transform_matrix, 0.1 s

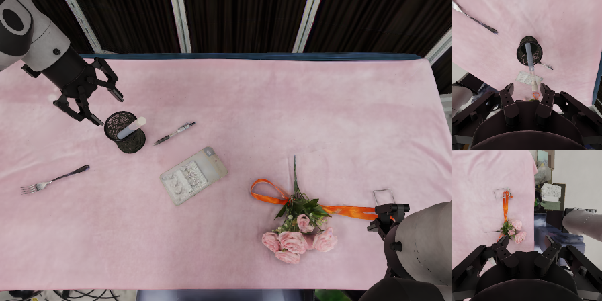R 324 -244 304, -2 -2 -100, -100 -3 2, 85. L 609 291 222, -22 -41 -88, 88 -47 0, 62. Camera 283 -10 846, 36 4 -93, 7 -100 -2
right matrix: 0.030 -0.999 -0.017 0.324 -0.999 -0.030 -0.018 -0.244 0.018 0.017 -1.000 0.304; gripper: 0.085
left matrix: 0.418 0.881 -0.221 0.609 0.780 -0.473 -0.410 0.291 -0.466 -0.001 -0.885 0.222; gripper: 0.062

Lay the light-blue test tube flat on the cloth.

left matrix: 0.287 0.943 -0.168 0.621 0.816 -0.332 -0.473 0.287 -0.502 -0.001 -0.865 0.206
